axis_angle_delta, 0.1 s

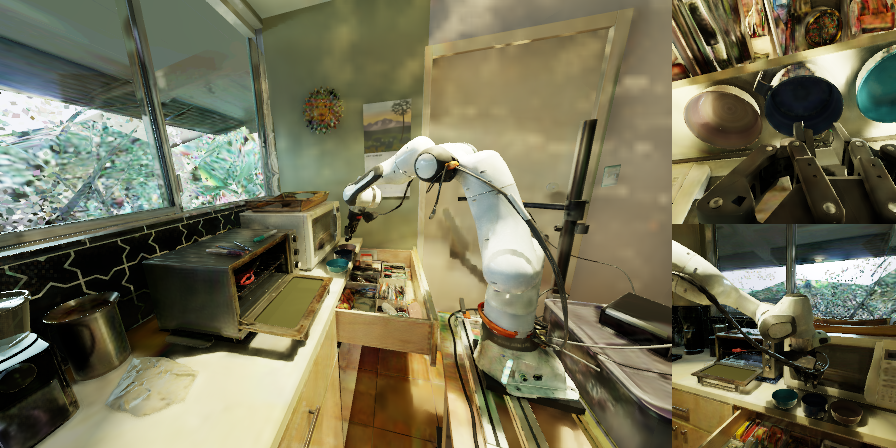R 594 -406 135, 31 -5 -95, 13 99 -1, 31. Camera 239 658 480, 36 -91 -23, -93 -36 -5

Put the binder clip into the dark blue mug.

position: 1.1 -0.2 0.1; rotation: 0.73 0.08 0.68 1.0; gripper: 0.0
